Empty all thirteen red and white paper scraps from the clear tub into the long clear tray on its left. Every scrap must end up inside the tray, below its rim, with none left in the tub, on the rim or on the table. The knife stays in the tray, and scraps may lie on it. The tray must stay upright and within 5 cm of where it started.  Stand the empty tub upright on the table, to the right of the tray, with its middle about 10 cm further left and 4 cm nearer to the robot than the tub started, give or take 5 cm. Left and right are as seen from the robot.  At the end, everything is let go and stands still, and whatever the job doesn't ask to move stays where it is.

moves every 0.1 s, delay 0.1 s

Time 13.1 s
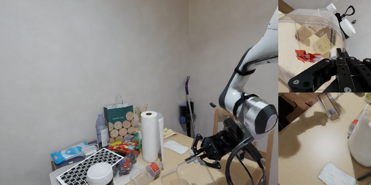C508 R540578364404519478471427562003e611458326

R521501514491500524497
R522502513492499523497
R516500510494499518497
R515500509494499517497
R513498508495499516497
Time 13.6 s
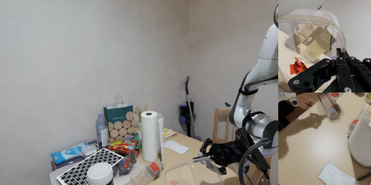C508 R547581368403497478486429569003e615469343

R513496507495499516497
R511495505497499513497
R510495505497499512497
R510494504497499511497
R510494504497499511497
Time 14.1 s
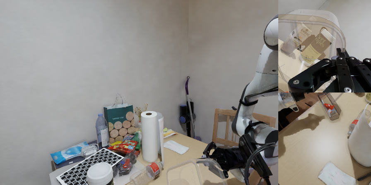C508 R550583370403486478493431572003e618478350

R510494504497500511497
R510494504497500511497
R509494503497500511497
R507493502498500509497
R505491502499500507497
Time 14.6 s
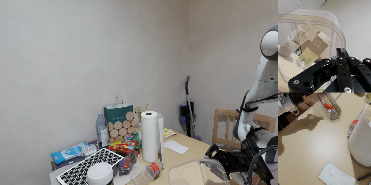C508 R553585371405478479499433574003e620484355

R503490501500500506497
R502488500500499506497
R502487500500499505497
R501487500500499505497
R501490500500500504497
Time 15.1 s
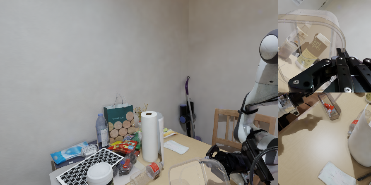C508 R553583371406476478500433574003e621485356

R501494500
R501497499
hold
hold
hold
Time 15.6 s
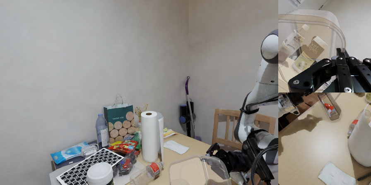C508 R554582371406474477501433574003e621482354

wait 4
R496495501503496493497
R493490502506492487497
R489486504509488481497
R486482506510486476497
R485481508512485474497
R486482508512485474497
R489486509513486475497
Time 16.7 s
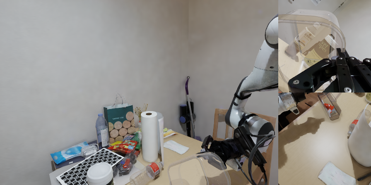C508 R550577372408497461476426563003e617474347

R490490510513487476497
R492496511514488477497
R493499512514488477497
R494501514515488478497
R494502516516488479497
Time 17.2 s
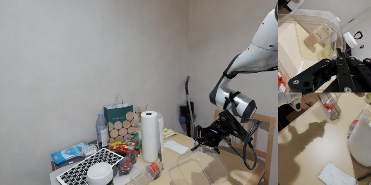C508 R547576375422530446445427539003e611464336

R495500517517489480497
R495499518518489481497
R496497518519489482497
R496495518519489482497
R496494517520489483497
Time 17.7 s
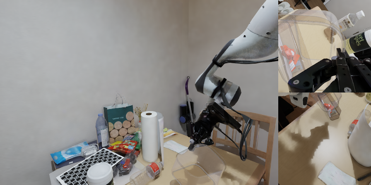C508 R547577380441557443426434511003e607460329

R496493516520490484497
R497495515521490486497
R498496515522490487497
R500498514522490488497
R501500512523490488497
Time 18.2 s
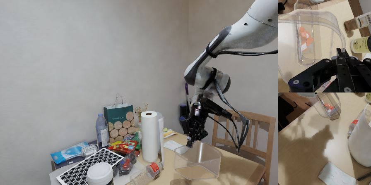C508 R547577385459577451417446484003e605457323

R502502510523489490497
R503504508524489491497
R505505507524489492497
R507507507525488493497
R508509506525487495497
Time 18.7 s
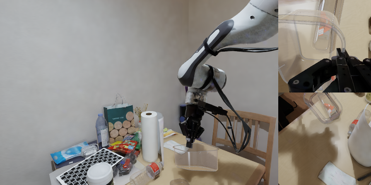C508 R549581389477592469416465458003e604454318

R509510505525487496497
R509514503526487497497
R509518502526487498497
R509525499526486499497
R510530498526486499497
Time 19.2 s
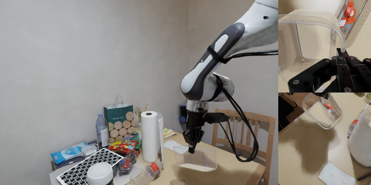C508 R553590392485599494424484437003e603452314

R510534497525486500497
R509538497524487500497
R505531499519490501497
R504533500516492501497
R504535504515494502497
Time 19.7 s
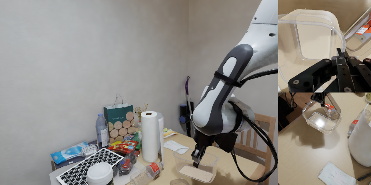C508 R556605389484597516436503423003e600455318

R505529507513496502497
R505527507510498502497
R504524507507499501497
R501517508506500501497
R499512508505500501497
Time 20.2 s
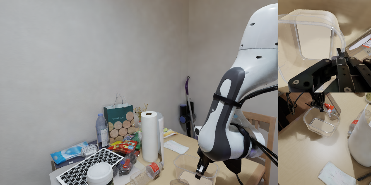C508 R558616388482595525441510420003e599462330

R498507508503501501497
R500506507
R501506506501501500532
R501506506501501500532
R501506506501501500530
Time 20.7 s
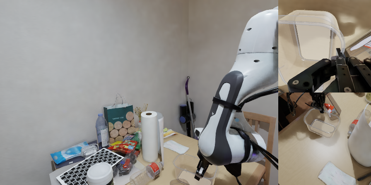C508 R557617388482595526441510420018e598463332

R500503508502501500521
R500500509503501500513
R501498506
R502498503
R502498501
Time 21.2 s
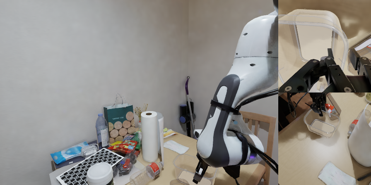C508 R557618390482594528440511421035e598465334

R501498500
R500498499
R500498499
R499498498
R499498499
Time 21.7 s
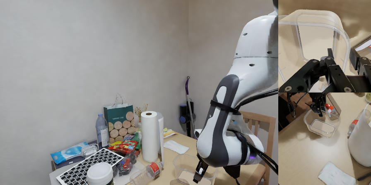C508 R557618390482594528440512421035e598464333

R501481496500500500509
R503464494500500500509
R506442490499500500524
R509425484498500500517
R509438483498499500515
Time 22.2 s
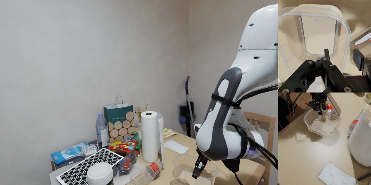C508 R557608392481594529440512421056e600459326

R509457482499499500506
R509480483
R510496487
R509503491497500498500
R507503494497500499500
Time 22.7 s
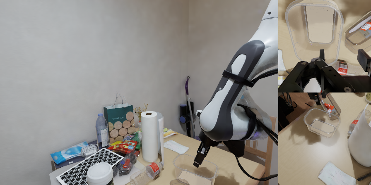C508 R559597388481594529440512421062e604451311

R504501497
R501499498
R500498499
R499498499
R499498500
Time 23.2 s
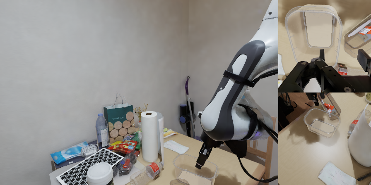C508 R559597387481594528440511421062e604451311

hold
hold
hold
hold
hold
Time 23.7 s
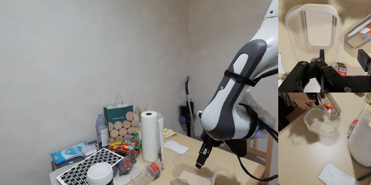C508 R559597387481594528440511421062e604451310

hold
hold
hold
hold
hold
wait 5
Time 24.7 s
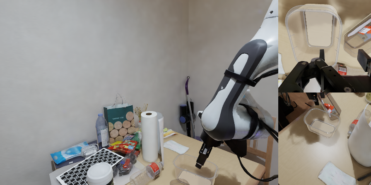C508 R559597387481594528440511421062e604451310

hold
hold
hold
hold
hold
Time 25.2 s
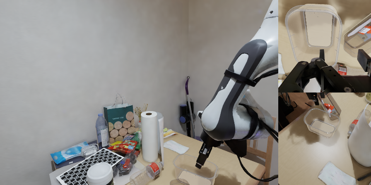C508 R559597387481594528440511421062e604451310

done
